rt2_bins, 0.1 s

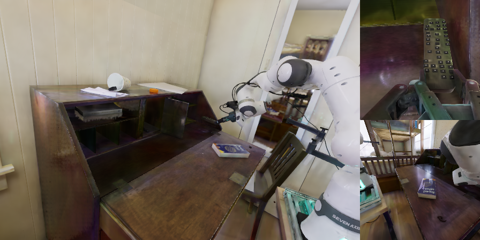R 508 -641 60, 77 -23 -59, -30 -96 -1, 42. Camera 349 594 448, 32 -89 -33, -91 -39 16

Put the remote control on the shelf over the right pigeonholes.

0 134 133 137 127 124 128 250
